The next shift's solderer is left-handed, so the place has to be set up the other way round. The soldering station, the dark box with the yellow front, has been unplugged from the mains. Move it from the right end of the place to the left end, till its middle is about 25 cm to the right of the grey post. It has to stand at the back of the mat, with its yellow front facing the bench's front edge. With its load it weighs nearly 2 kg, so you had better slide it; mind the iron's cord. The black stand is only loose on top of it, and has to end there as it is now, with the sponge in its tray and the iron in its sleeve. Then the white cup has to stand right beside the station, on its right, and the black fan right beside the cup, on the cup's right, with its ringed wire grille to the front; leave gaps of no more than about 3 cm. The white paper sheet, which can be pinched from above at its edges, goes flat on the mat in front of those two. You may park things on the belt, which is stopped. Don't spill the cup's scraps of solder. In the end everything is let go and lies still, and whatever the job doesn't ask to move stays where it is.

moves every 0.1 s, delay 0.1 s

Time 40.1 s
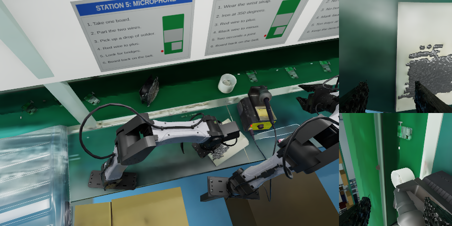C562 R630655358480557579511582444052 L536697310507600505585491552045

L513515502
L514516502
L514514503499501496500
L514513503499501496500
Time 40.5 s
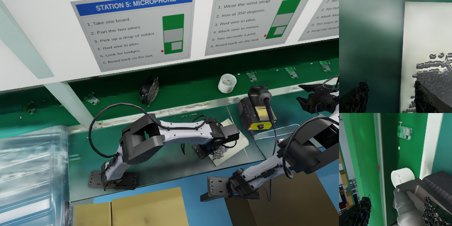C562 R630655358480557579511582444052 L536702310504600504585494552045

L511513502499501497500
L507515501
L506516501
L506517500
